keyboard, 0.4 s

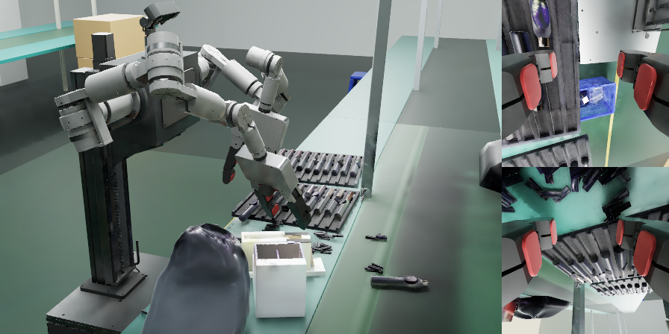R 121 800 1731, 32 85 41, -75 -3 66, 106. L -24 784 1963, -24 97 8, -88 -25 39, 106. Camera 852, 0 34 94, 100 0 0

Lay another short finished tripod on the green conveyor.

R> a108 r14 w61 i1 q17 l1
